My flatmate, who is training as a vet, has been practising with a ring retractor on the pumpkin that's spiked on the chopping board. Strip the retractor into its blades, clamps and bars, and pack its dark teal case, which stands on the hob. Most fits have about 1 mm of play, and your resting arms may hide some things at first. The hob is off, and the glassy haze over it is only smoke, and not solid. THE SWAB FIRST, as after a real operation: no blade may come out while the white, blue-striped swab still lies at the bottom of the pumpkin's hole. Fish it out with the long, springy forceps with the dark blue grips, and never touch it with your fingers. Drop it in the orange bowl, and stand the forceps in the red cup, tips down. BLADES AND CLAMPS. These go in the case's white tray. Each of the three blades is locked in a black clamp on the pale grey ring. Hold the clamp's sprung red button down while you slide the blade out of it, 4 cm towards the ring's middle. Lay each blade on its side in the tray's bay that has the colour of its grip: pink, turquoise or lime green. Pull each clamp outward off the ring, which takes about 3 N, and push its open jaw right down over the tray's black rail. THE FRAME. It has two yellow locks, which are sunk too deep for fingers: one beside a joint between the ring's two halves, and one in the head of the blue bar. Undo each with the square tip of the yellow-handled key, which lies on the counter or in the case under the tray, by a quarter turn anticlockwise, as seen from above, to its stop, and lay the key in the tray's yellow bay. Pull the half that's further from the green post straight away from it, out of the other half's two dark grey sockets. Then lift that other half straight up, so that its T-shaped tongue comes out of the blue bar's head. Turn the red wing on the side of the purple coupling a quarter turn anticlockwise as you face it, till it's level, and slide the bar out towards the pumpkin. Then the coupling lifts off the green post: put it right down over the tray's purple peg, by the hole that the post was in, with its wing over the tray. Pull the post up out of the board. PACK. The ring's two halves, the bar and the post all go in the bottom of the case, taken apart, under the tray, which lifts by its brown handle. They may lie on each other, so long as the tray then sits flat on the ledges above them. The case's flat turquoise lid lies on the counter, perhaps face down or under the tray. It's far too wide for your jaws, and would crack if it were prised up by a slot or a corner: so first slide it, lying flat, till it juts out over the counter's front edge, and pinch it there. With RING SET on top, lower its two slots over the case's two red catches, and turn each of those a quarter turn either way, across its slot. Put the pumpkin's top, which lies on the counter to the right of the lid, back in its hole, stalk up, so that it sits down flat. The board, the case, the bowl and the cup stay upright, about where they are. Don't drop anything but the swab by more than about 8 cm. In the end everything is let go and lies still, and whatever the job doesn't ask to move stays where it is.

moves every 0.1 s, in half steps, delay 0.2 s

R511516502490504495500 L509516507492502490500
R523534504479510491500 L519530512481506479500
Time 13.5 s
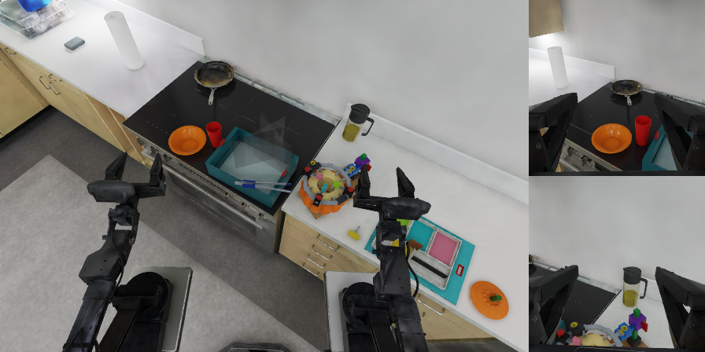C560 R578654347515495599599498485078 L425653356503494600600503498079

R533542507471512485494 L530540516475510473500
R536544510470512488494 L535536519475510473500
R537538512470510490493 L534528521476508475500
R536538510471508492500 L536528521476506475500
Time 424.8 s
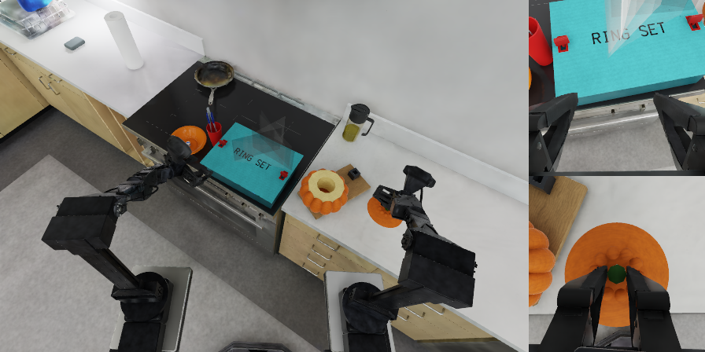C560 R610722353528588539581500442018 L452712386557559557571499430078

R434504551501478497490
R448504539501482497490
R451504540501484497490
R447506546501484497490
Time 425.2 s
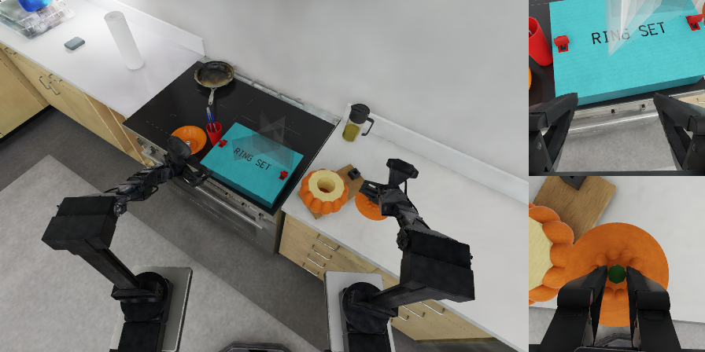C560 R602721359526587542586499449018 L452712386557559557571499430078

R434506553501482497490
R448506539501484497490
R450508538501486497490
R446508544503486497490
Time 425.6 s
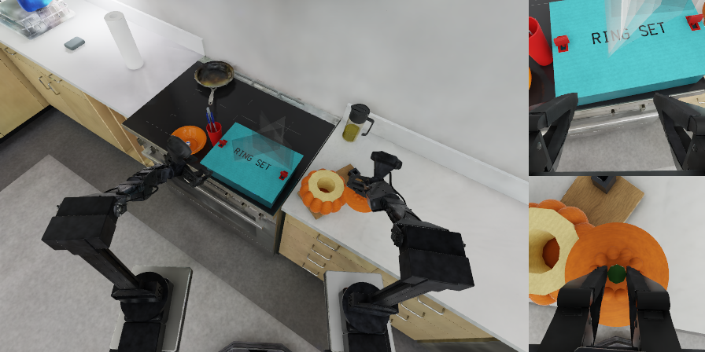C560 R592721366523586546590499457018 L452712386557559557571499430078

R434508553503484497490
R448508539501486497490
R448508539503486497490
R448510543504488499490
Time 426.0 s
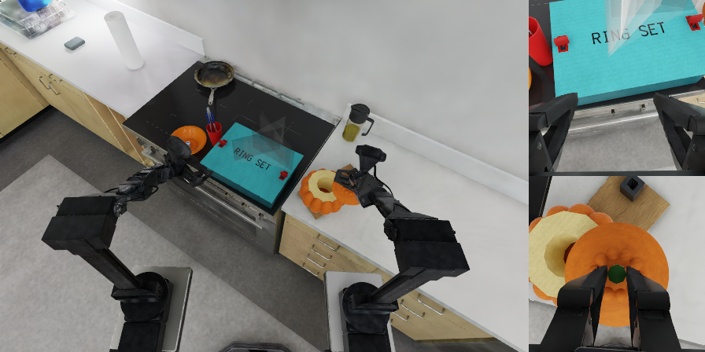C560 R581721374520585549594498465018 L452712386557559557571499430078

R441510546504488499490
R447508541506488498490
R462518529503492497490
R476528520501494497490
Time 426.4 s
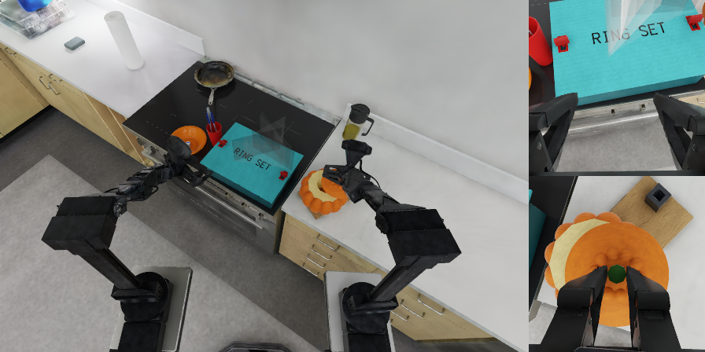C560 R572721381517583553596498471018 L452712386557559557571499430078

R482532515
R486528514502494499490
R487524511
R488522509
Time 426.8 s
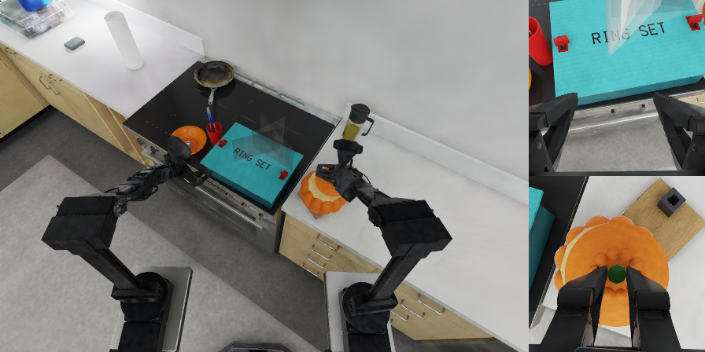C560 R568724384517583554596498473018 L452712386557559557571499430078

R488520509
R486520509
R488520507
R489514504
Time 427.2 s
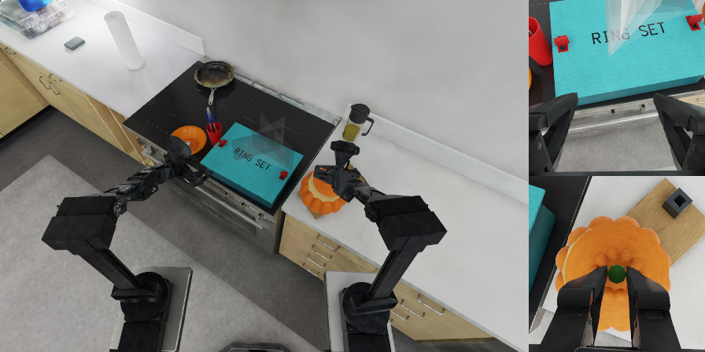C560 R567727385517582555596498474018 L452712386557559557571499430078

R493510503
R495508504
R495506504
R497508503
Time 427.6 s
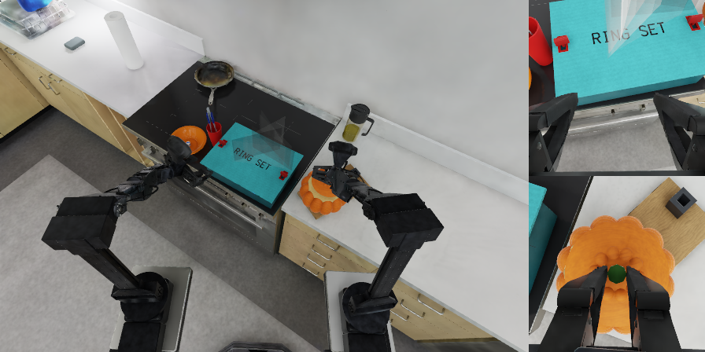C560 R566729386517582555597498474018 L452712386557559557571499430078

R497506503
R496506501
R498502501
hold
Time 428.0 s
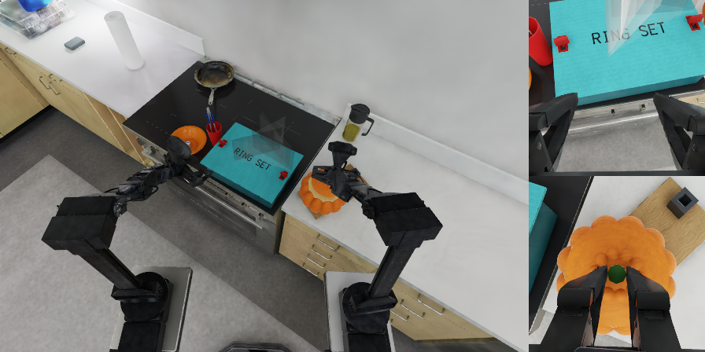C560 R566729386517582555597498474018 L452712386557559557571499430078

hold
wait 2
R499506496
R496506495
R496514495
